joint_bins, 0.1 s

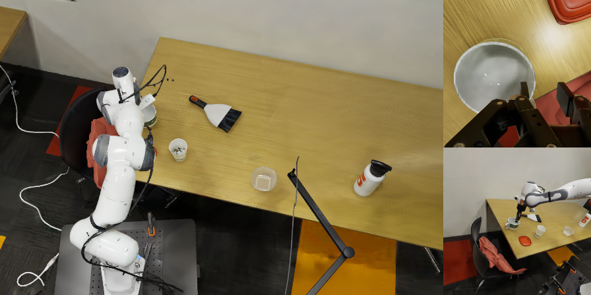R joints -26 49 30 -85 -28 127 -30, 708 -38 147, -2 0 -100, -65 76 1, 38. Camera -403 -391 1928, 45 -3 -89, -7 -100 0

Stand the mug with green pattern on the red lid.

130 131 126 130 128 130 128 111
